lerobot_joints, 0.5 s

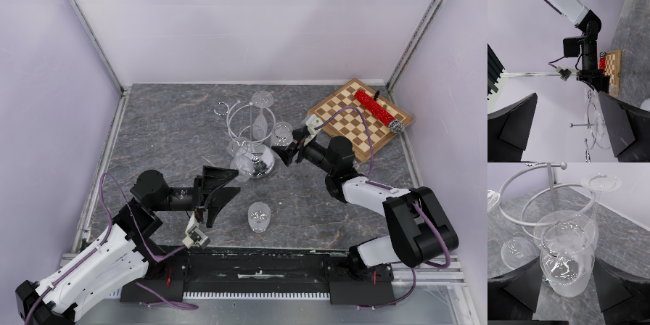R joints 20 81 30 49 -29 -1, 345 -83 193, 64 77 -2, 77 -64 -1, 68. L joints -39 36 29 7 50 91, 138 52 311, 1 -100 0, 1 0 -100, 90. Camera -167 9 952, 50 3 -87, 1 -100 -3
{"right_j1.pos": 20.3, "right_j2.pos": 81.3, "right_j3.pos": 30.4, "right_j4.pos": 49.3, "right_j5.pos": -29.2, "right_j6.pos": -0.7, "right_grip.pos": 76, "left_j1.pos": -39.4, "left_j2.pos": 36.1, "left_j3.pos": 29.0, "left_j4.pos": 7.0, "left_j5.pos": 49.9, "left_j6.pos": 91.0, "left_grip.pos": 100}

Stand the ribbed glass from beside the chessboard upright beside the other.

{"right_j1.pos": 14.7, "right_j2.pos": 76.0, "right_j3.pos": 26.5, "right_j4.pos": 48.3, "right_j5.pos": -34.6, "right_j6.pos": -0.6, "right_grip.pos": 63, "left_j1.pos": -39.4, "left_j2.pos": 36.1, "left_j3.pos": 29.0, "left_j4.pos": 7.0, "left_j5.pos": 49.9, "left_j6.pos": 91.0, "left_grip.pos": 100}
